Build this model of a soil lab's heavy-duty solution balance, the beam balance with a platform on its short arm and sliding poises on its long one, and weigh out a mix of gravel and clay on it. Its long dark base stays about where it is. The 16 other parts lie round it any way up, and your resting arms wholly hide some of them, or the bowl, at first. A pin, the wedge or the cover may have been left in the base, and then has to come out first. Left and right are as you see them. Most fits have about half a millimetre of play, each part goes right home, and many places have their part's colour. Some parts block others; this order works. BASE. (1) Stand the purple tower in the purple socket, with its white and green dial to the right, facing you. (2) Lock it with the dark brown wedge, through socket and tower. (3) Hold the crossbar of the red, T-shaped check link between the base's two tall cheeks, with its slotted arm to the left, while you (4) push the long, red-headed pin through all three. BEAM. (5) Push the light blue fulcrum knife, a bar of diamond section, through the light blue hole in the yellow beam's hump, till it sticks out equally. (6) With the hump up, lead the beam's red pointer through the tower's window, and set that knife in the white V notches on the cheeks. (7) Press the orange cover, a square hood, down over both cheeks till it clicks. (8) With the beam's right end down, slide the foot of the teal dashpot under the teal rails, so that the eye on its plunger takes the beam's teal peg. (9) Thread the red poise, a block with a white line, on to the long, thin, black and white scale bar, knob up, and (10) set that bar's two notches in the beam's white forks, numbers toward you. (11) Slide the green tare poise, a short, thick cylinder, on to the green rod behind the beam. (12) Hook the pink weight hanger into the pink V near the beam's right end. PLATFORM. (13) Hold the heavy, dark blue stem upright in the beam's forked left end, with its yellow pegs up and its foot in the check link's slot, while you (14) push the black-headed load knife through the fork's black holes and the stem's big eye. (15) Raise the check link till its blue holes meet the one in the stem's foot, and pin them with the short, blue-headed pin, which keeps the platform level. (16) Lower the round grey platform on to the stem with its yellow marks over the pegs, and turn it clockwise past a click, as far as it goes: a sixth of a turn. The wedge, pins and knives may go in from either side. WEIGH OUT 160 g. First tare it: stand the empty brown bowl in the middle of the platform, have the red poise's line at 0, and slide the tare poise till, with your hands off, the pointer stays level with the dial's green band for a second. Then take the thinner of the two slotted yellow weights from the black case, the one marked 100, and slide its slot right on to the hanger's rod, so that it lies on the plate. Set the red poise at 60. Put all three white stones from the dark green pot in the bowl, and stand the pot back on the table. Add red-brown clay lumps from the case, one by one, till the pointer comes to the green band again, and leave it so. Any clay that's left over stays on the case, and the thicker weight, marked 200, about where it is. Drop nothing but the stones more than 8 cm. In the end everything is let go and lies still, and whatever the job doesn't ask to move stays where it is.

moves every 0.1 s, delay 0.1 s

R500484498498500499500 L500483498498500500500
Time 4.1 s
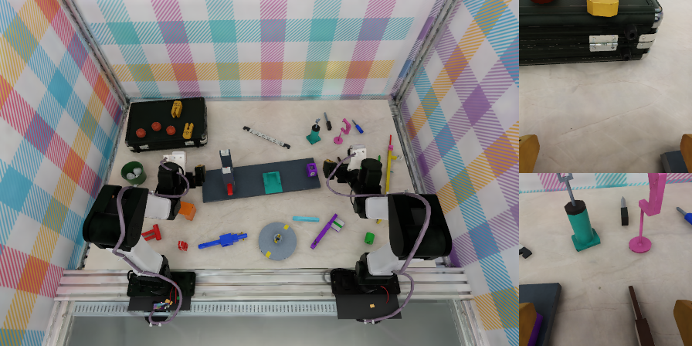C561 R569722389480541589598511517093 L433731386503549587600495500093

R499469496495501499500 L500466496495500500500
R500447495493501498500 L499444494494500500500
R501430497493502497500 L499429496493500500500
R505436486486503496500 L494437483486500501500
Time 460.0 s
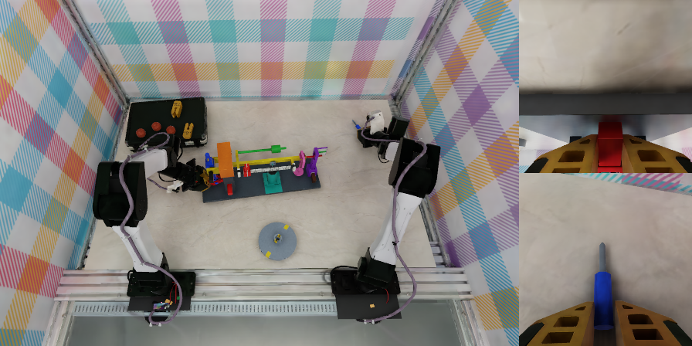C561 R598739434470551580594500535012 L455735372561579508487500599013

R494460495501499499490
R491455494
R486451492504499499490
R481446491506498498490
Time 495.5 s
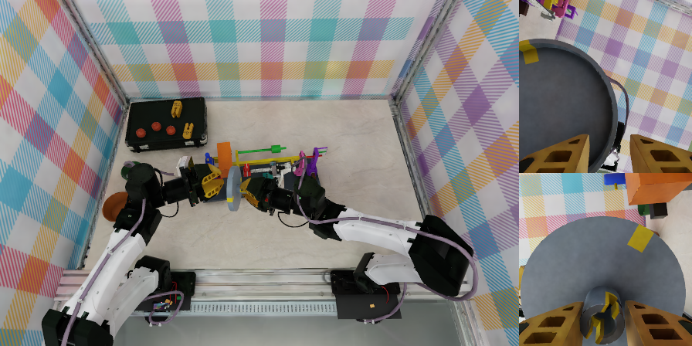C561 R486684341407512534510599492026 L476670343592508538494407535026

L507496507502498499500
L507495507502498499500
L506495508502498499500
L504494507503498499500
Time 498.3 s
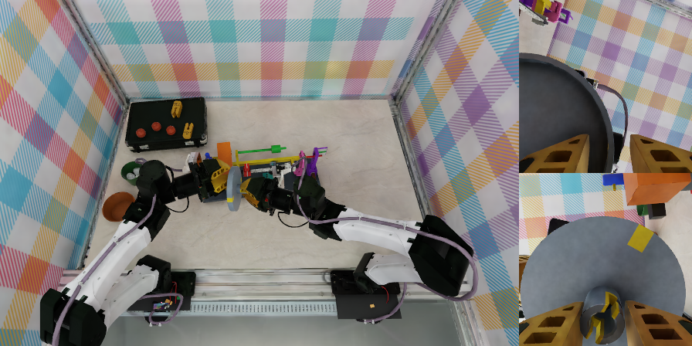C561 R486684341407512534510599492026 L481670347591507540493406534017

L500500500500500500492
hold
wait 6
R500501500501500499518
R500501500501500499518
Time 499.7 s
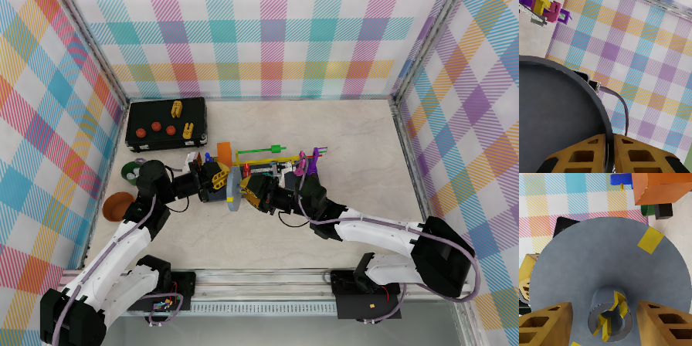C561 R487682341407510535509599494042 L481670347591507540492406534004

R522509491497499498500
R518509491497498498500 L500502500
R515514490496497497500 L500502500
R513520488495496495500 L500502500
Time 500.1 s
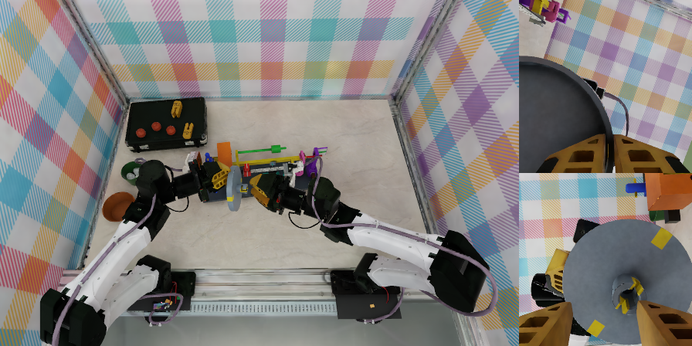C561 R494677340408506538505600497042 L481670347591507540492406534004

R512523489494496495500 L500502499
R510522489494496495500
R510522490494496495500
R509521490495496495500
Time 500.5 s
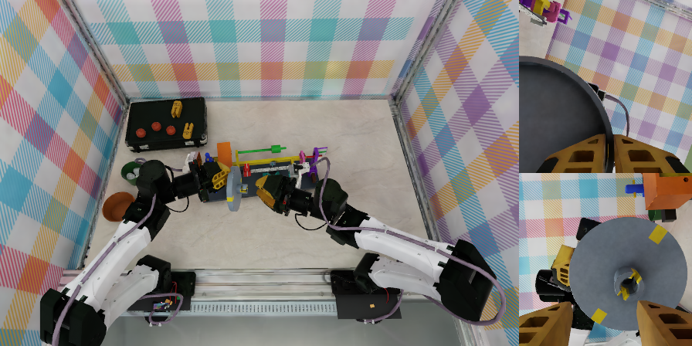C561 R497677339408507538506600496042 L481670347591507540492406534004

R509521490495497495500
R506522490495496495500
R504522492494496496500
R502522493494496496500
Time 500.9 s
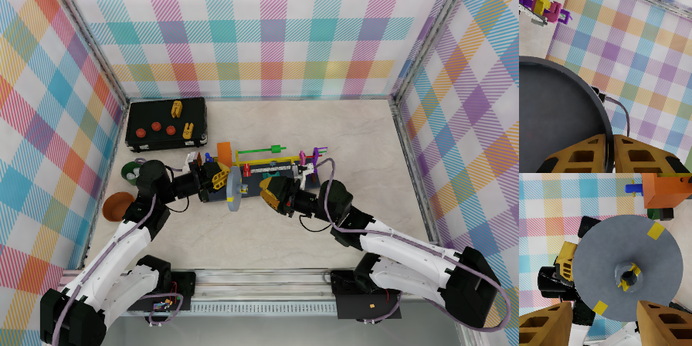C561 R499676338408507538506600497042 L481670347591507540492406534004

R501522494494497496500
R501521493494497496500
R501521493494497496500
R501517494495497497500
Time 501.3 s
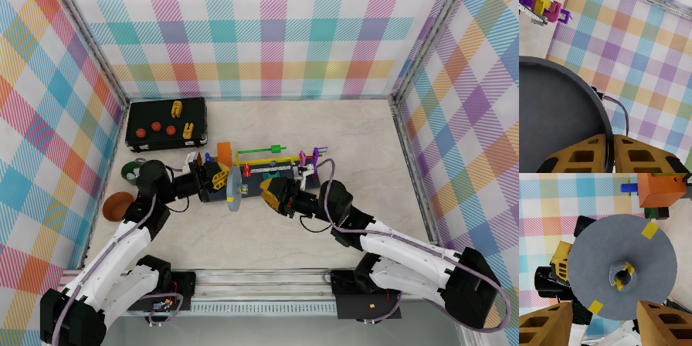C561 R500679337407509537508600496042 L481670347591507540493406534004

R500510496497498498500
R500503498
hold
hold
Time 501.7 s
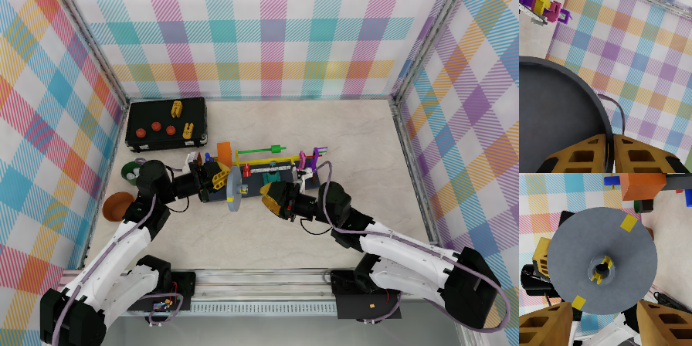C561 R500682336407512534511599493042 L481670347591507540493406534004

hold
hold
R514500504503500496500 L499498504501501506496
R527501506506499491500 L498494507503502511496
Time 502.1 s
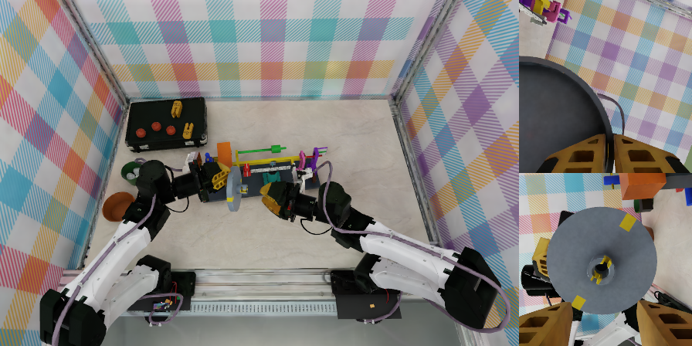C561 R501682336407513534511599492042 L481671346591508540493406534004

R538501508510498486500 L497488510505502516496
R540503505512496483500 L497486511507503519496
R530502500511493484500 L496494510504503517496
R529500499511492483500 L495501510503503519496
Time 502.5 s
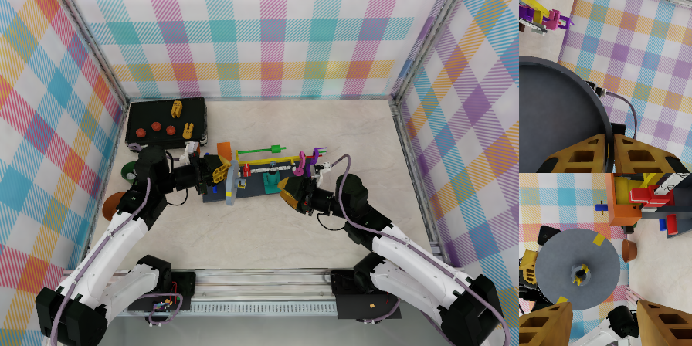C561 R514683341410520540521598498042 L481665349591517539506404527004

R531499498512491482500 L495503510502503520496
R529498499511492485500 L495501509502502518496
R531498497512491484500 L494498510504502519496
R532499496512490483500 L494499510504502520496
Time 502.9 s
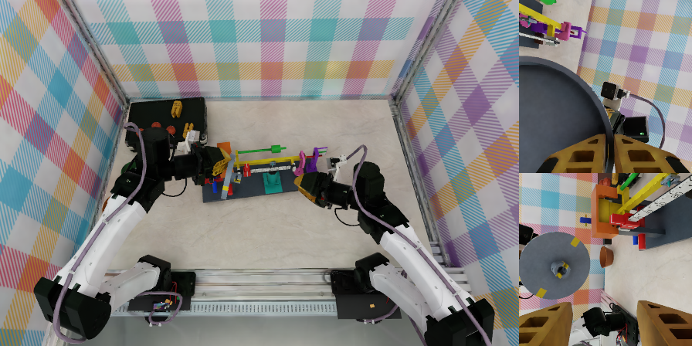C561 R525684344414530541536593506042 L481662351588531537524405523004

R528497497511490485500 L495499509503502518496
R529499498511490485500 L494499509503502519496
R531502497510489484500 L494500508503503520496
R528503497509490486500 L496500507503503518496
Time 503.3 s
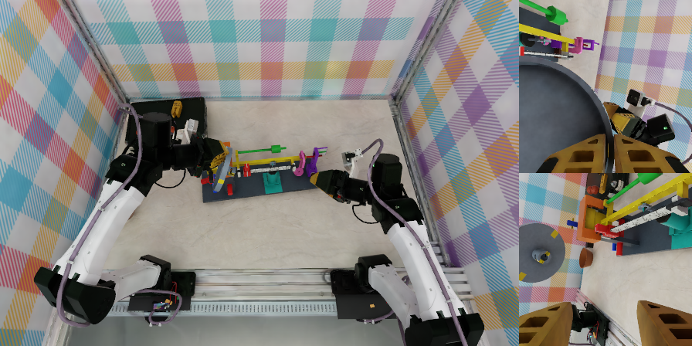C561 R537683346418538543549585517042 L480659354582543538540410517004

R529500497510490485500 L496500507503503519496
R530500496511489485500 L495502507503503520496
R526497496510490487500 L495500508502503518496
R529497497510490486500 L494504508503502519496
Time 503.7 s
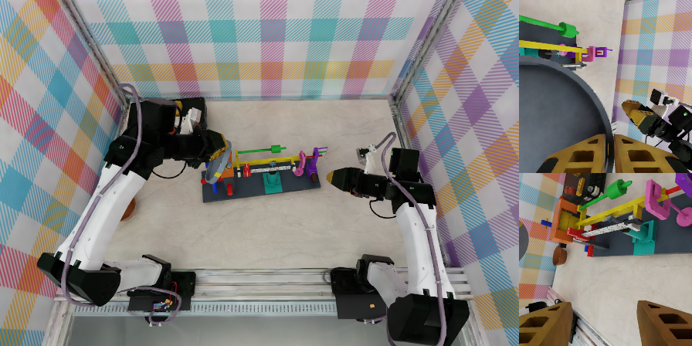C561 R552684350426549546563573525042 L479656358574556538557418510004

R530499497510489485500 L494508508503502520496
R527497498509490487500 L495509507502502519496
R529498499510491487500 L494512510503502519496
R530498498510491485500 L493515511503502521496
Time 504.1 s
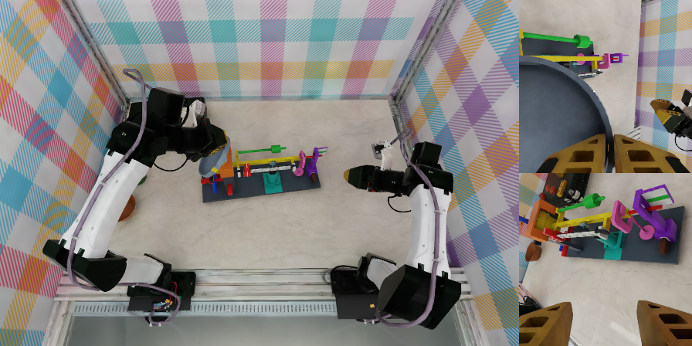C561 R561684351430554547571562533042 L479656359566564539568427505004

R528498499508492487500 L493515510503502519496
R531499501508492485500 L494516511503502519496
R533500502508492484500 L493517512504502520496
R531500502506493486500 L494514511504502518496
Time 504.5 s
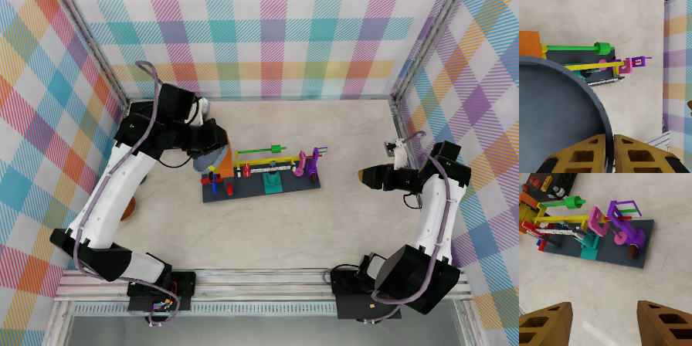C561 R573684353437558551577548542042 L478659361555573540580440500004

R532500502507493486500 L494515512504502519496
R534501503507493485500 L492515513504502520496
R530501502506494487500 L493513513504502519496
R517500500503494491500 L492515514505502521496
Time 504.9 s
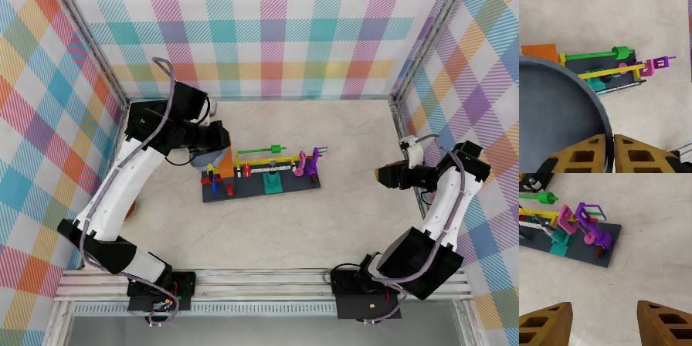C561 R585684356445562556583531547042 L478663364544579542589454494004

R505500498500494496500 L491517515506502524496
R499499497498496499500 L491518516506502526496
R498499497497497501500 L490519518507502528496
R498499497497498501500 L489518517506501525496
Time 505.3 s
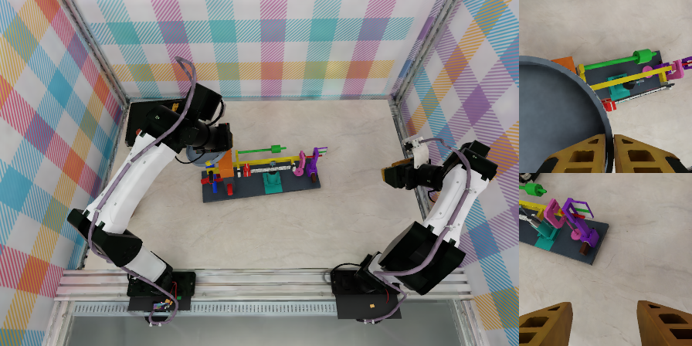C561 R588684356447563557583523551042 L478667367527584547596476487004

R498499497497498502500 L488515515506501523496
R498500497497499502500 L489515513504500518496
R498501497497499502500 L491516510503499514496
R498500498 L493516508501499511496
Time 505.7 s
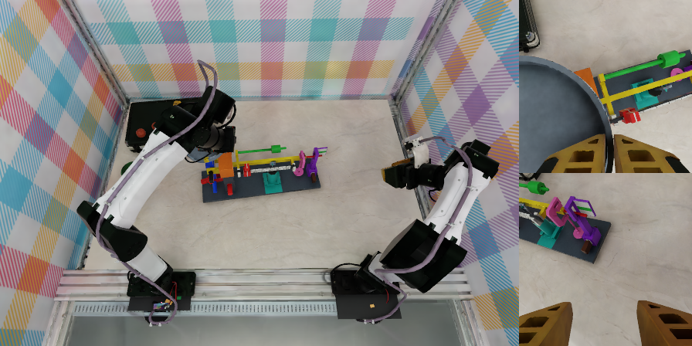C561 R588684356446564555582525552042 L476670369516585551598491484004

L495518507500499508496
L497516508501499506496
L498516508501498504496
L498514508501498503496
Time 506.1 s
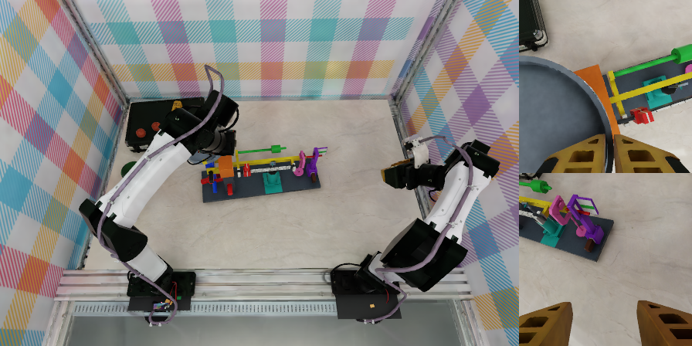C561 R588684356445564554582526552042 L475674369511586550599497484004

L499511507502498502496
L498508507502498502496
L498505506503499502496
L498501506503499501496
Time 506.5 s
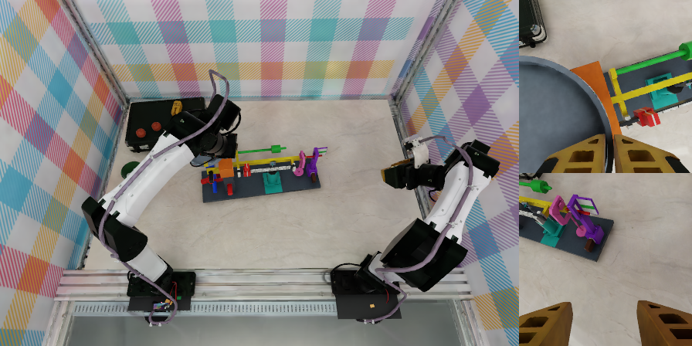C561 R588684355445564554581526552042 L475678370510587549599498484004

L497500505503499501496
L497498505503498501496
L497498504502498501496
L496498504502498501496
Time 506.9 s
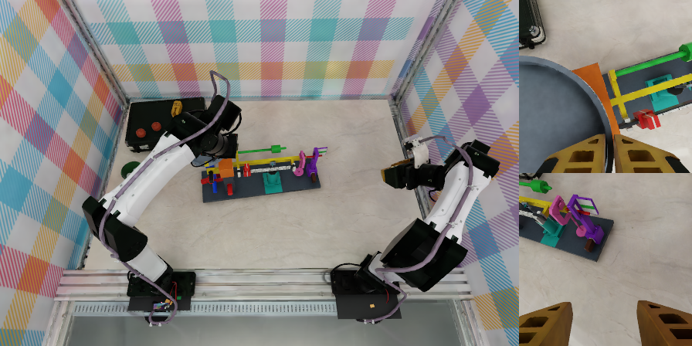C561 R588684355445564554581526552042 L475678370510586549599498484004

L497498503
L497499503
L498499502
L498499501
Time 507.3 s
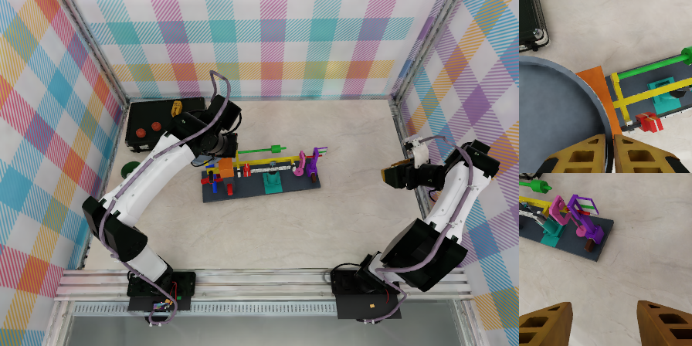C561 R588684355445564554581526552042 L475678371509586551599499485004

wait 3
L500502500
L500503500499501500496
L500505499
L501507499498502501496
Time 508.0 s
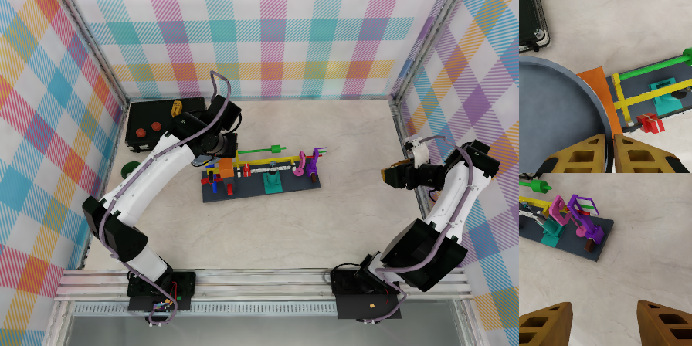C561 R588684355445564554581526552042 L475678371508586551599499485004

L501506499
L502503500
L502503500
L502503500
L502503500
L502503500
L502503500
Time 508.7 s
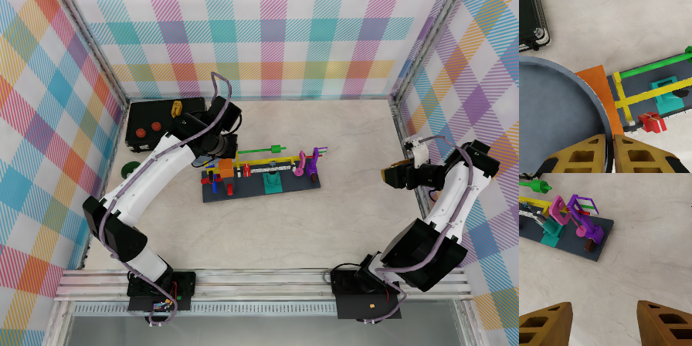C561 R588684355445564554581526552042 L475679371508586550599500484004

L502503500
L501503500
L502503500
L502503500
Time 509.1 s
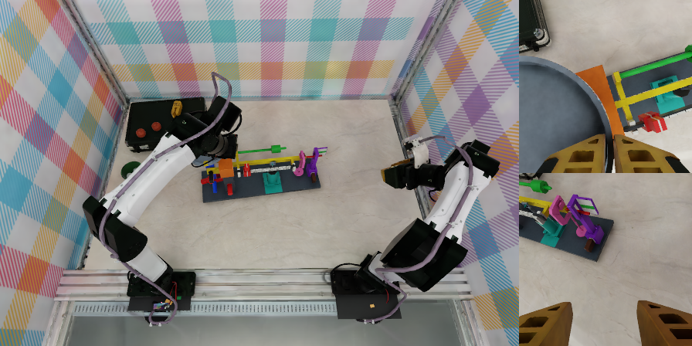C561 R588684355445564554581526552042 L475679371508586550599501483004

L501502500
L501502500
L501502500
L500502501
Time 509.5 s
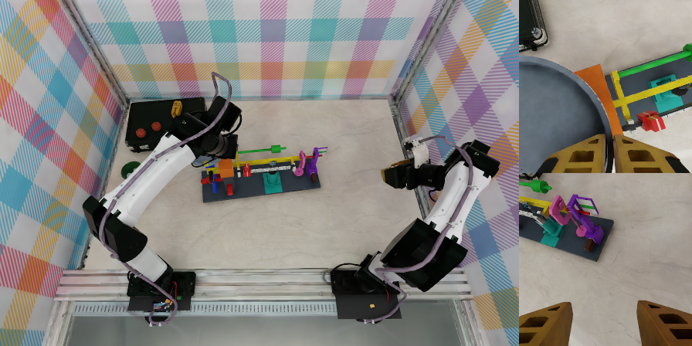C561 R588684355445564554581526552042 L475679371509586550599500483004

L500502501
L500502501
hold
hold
hold
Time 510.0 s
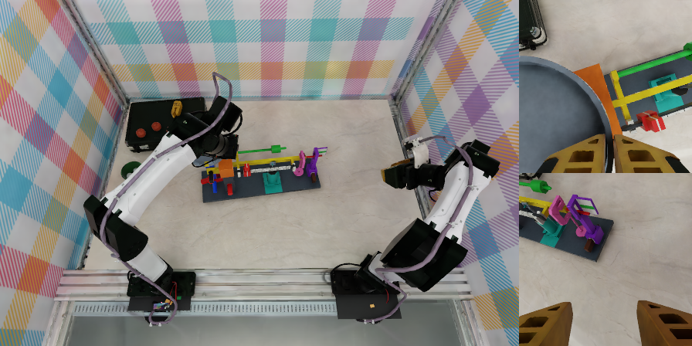C561 R588684356445564554582526552042 L475680371509587549599500483004

hold
L499501500
L498504501
L498507501501499500496
L499509500
L499509500
L500505500
